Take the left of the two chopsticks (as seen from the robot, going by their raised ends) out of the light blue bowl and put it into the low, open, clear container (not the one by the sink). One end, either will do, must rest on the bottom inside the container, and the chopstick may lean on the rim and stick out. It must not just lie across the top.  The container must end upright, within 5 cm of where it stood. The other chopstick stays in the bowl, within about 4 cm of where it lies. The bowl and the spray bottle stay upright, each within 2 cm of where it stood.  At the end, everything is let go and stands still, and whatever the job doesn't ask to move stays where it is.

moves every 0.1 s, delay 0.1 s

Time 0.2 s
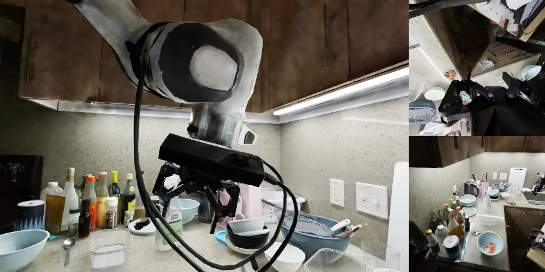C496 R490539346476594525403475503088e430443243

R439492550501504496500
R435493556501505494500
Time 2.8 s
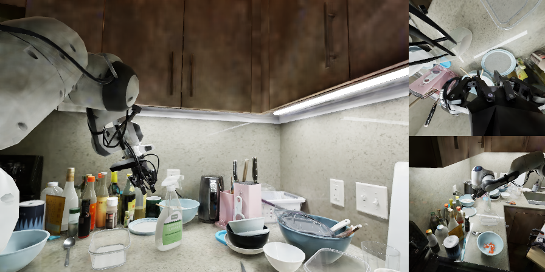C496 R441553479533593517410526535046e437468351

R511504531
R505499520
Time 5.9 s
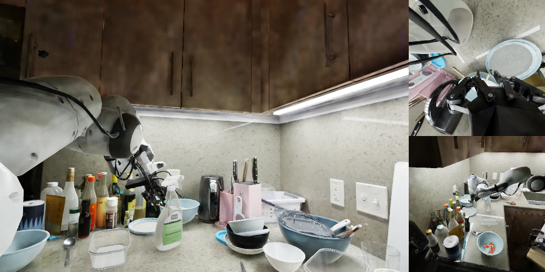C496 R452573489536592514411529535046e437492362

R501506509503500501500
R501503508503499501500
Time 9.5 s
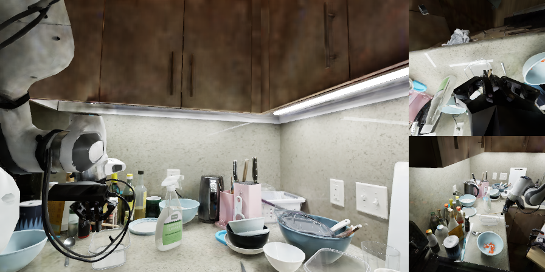C496 R420565405498596529400499494008e430434295

R504501482
R504501482
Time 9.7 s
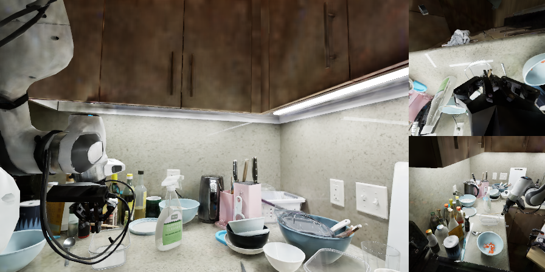C496 R420565404498596529400499494008e430433295

R504501482
R503501484
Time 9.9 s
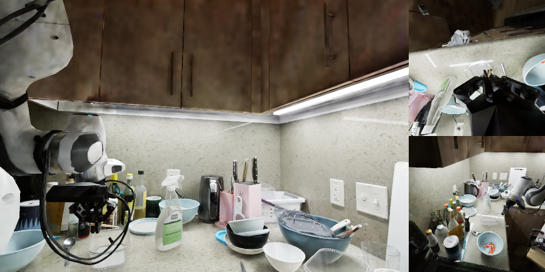C496 R420565403498596529400499494008e430433294

R502500488
R501500493
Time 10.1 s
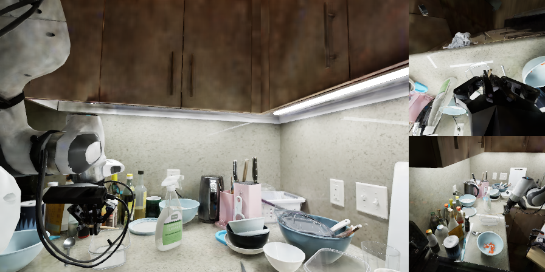C496 R421565401498596529400500494008e430433292

R500500498
hold
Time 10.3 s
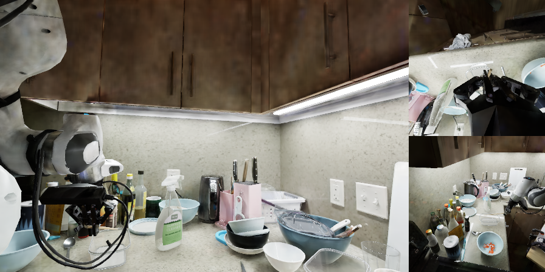C496 R421565399499596529400500494008e430433291

R500501503
R500501503
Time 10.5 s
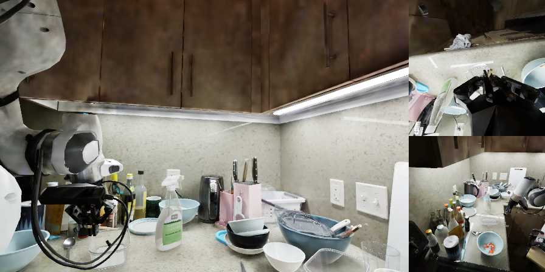C496 R421564400499596529400500494008e430433291

R499501503
R499501503
R499501503
R499501503
R499501503
R499501503
R499502502
R499502502
R499502501
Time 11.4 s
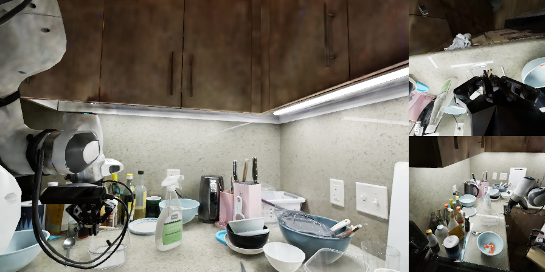C496 R421565400499596529400500494008e430433291

hold
hold
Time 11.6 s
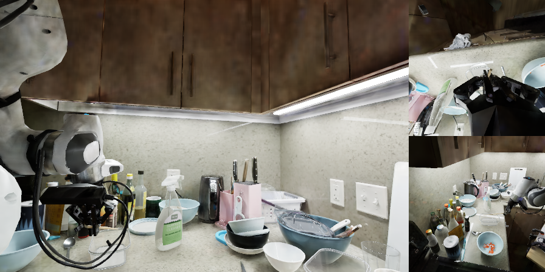C496 R421565400498596529400500494008e430433292

hold
hold
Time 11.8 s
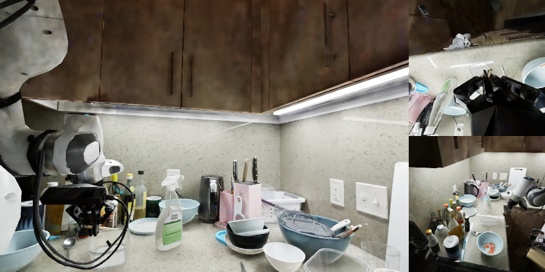C496 R421565400498596529400500494008e430433292

hold
R500508500
R500517501501500500492
R500526501502500500492
R501531499
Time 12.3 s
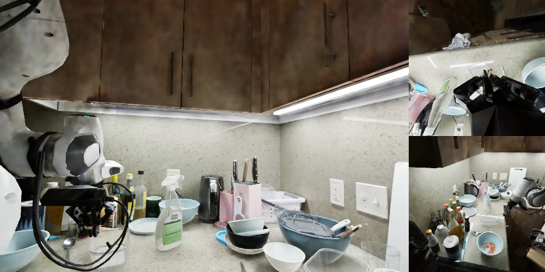C496 R420567401498595530400500494008e430433295

R502532497502501500492
R501524497
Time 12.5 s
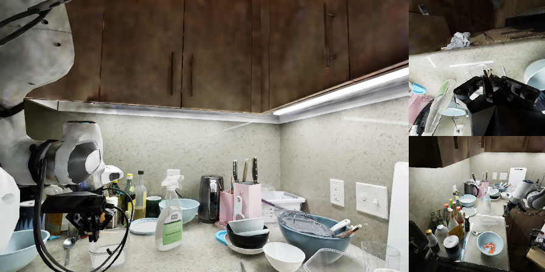C496 R421572401498595531400500494008e431434299

R501519497
R500515497
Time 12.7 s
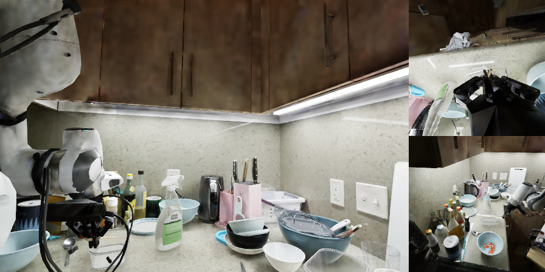C496 R421575401498595531400500494008e432435303

R500512497
R500511497
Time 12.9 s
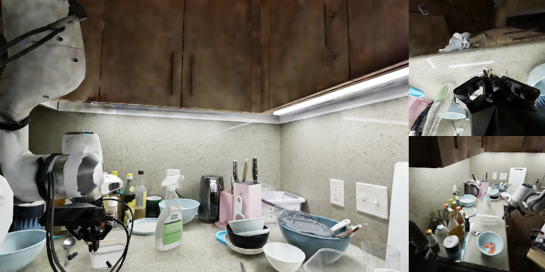C496 R421577401498595531400500494008e433436305

R499510498
R500510499
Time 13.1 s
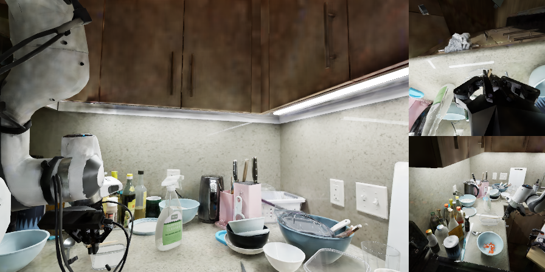C496 R420579400498595531400500494008e433436307

R501510500
R501509501
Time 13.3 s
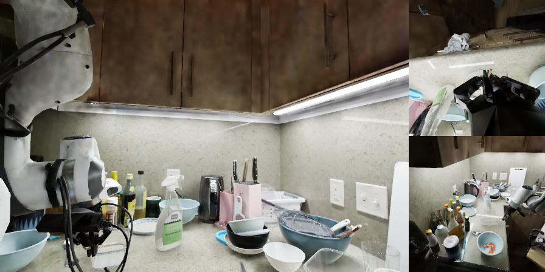C496 R421580400498595531400500494008e434436308

R500506500
R498503500
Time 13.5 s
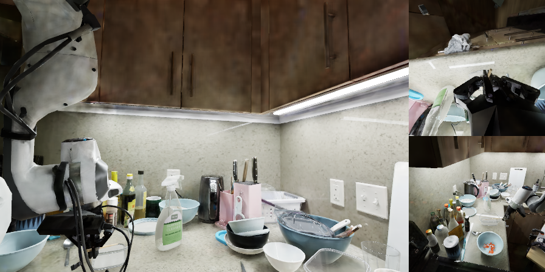C496 R421581400498595531400500494008e435437310

R497501500
R498500500
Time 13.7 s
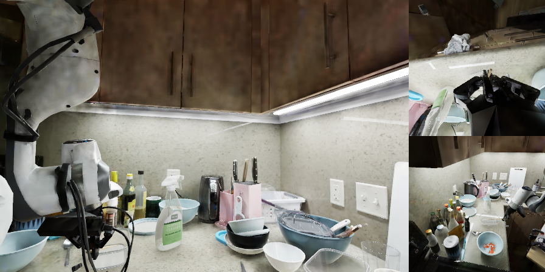C496 R421582400498595531400500495008e435437310

hold
hold
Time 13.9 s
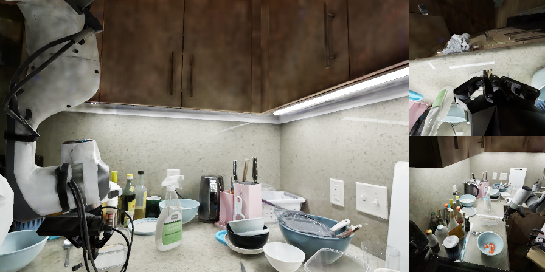C496 R421582400498595531400500494008e435437310

R499500500500500500534
R499500500500500500534
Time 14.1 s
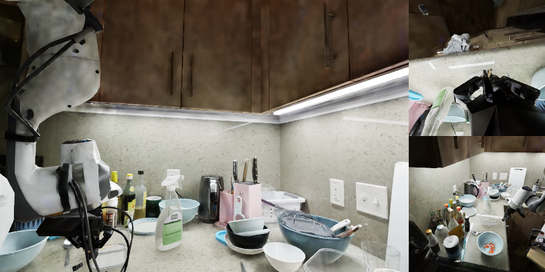C496 R421582400498595531400500495009e435437310

R499499500500500500533
R500498500500500500524
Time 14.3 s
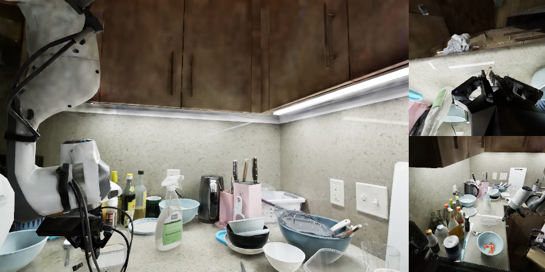C496 R421581400498595532400500495027e435437310

R500491500500500500515
R500485500500500500505
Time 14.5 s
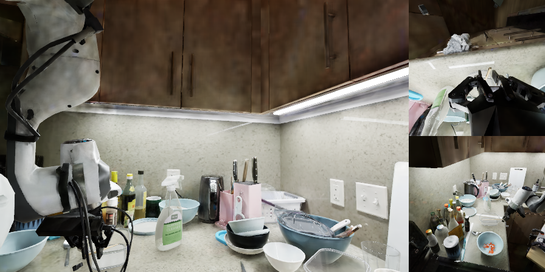C496 R421581401498595532400499495042e435437310

R501471497
R503459493
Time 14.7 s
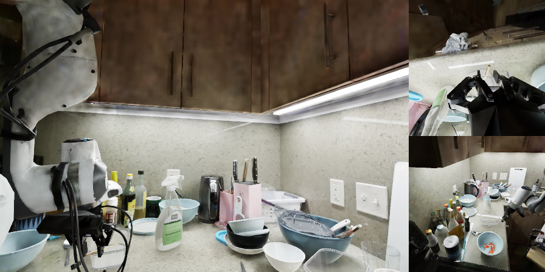C496 R420579403496595532400498496041e434437309

R505449484499498497500
R504442477499497497500
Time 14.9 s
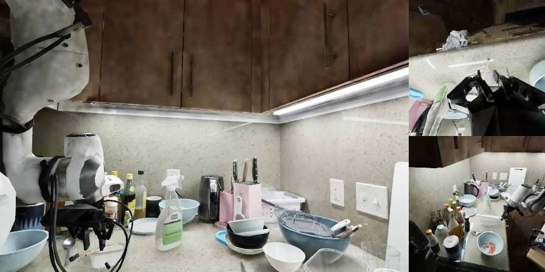C496 R420574404497594533400498497041e432435303

R504448475499497498500
R506457475
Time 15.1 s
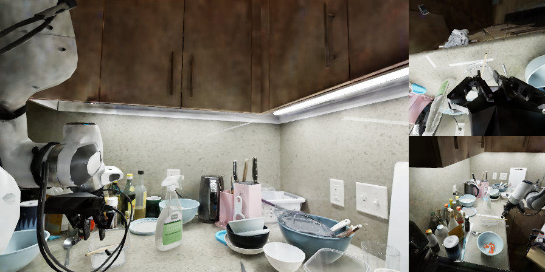C496 R419566403497594533400499496041e430434295

R507473477
R506487480
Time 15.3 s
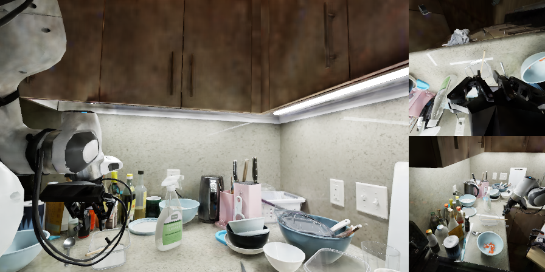C496 R420560402498594534400499495041e430433289

R505496482
R504500484497499500500
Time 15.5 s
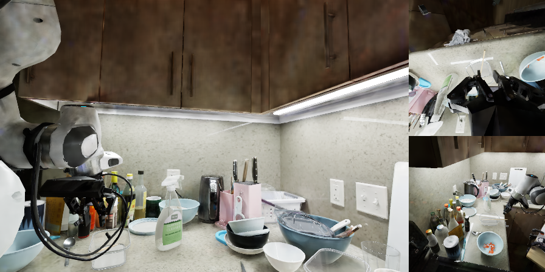C496 R420559401498594534400500495041e430433286

R503501486497499500500
R503500487
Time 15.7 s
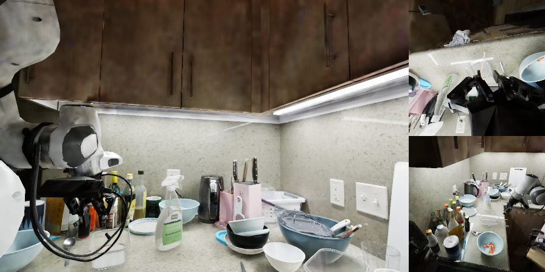C496 R420559400498594533400499496041e430433286

R503499489
R502498492
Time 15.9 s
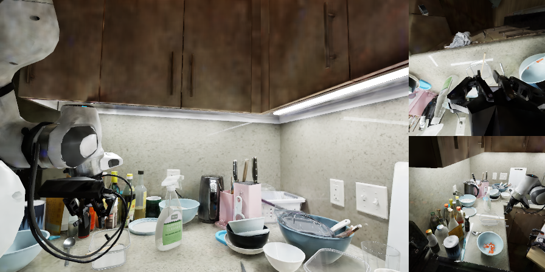C496 R421560399498595532400499495041e430433285

R501498495
R500499498
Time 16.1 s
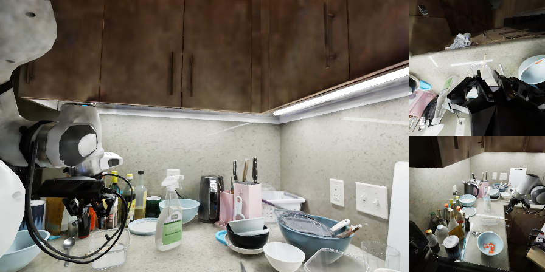C496 R421559397498595531400499495041e430433283

hold
hold
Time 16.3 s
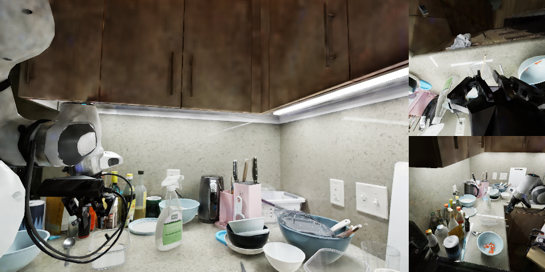C496 R421559397498595532400500494041e430433283

R499501502
R499501502
R499501502
R499501502
R499501502
R499501502
R499501502
R500501502
R500501502
R500501502
R500501502
R500500502
R500500502
R500500502
hold
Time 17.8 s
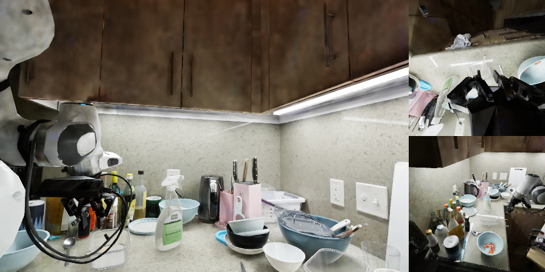C496 R421559397498595531400499494041e430433283

hold
hold
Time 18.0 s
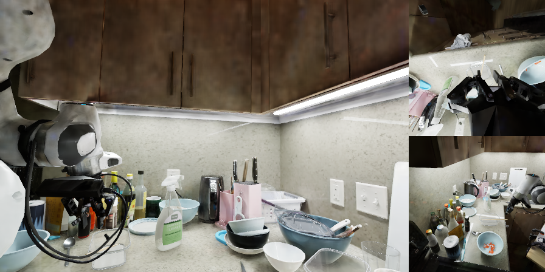C496 R421559397498595531400499494041e430433283

hold
hold
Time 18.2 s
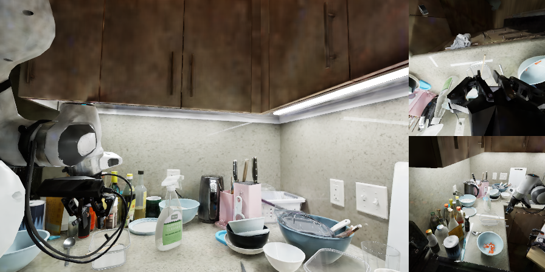C496 R421559397498595531400499494041e430433283

hold
hold
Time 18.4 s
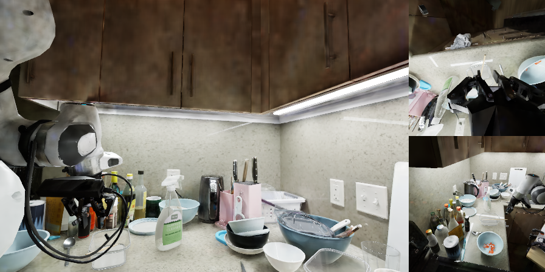C496 R421559397498595531400499494041e430433283

hold
hold
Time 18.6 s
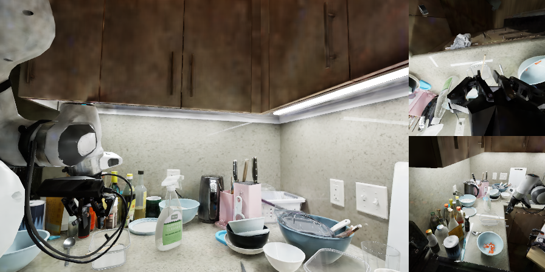C496 R421559397498595531400499494041e429433283

hold
hold
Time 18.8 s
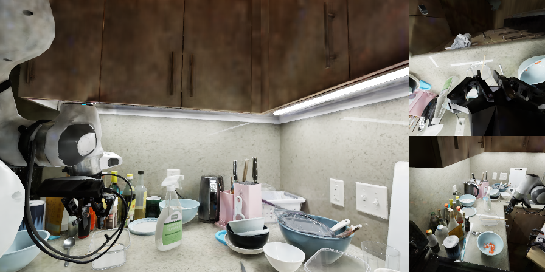C496 R421559397498595531400499494041e429433283

hold
hold
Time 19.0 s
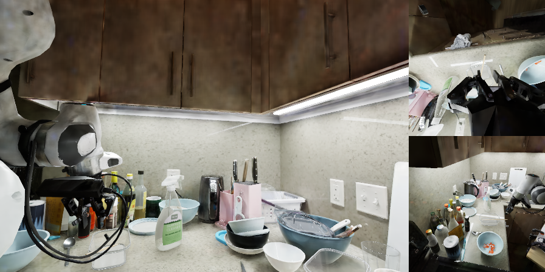C496 R421559397498595531400499495041e429433283

done
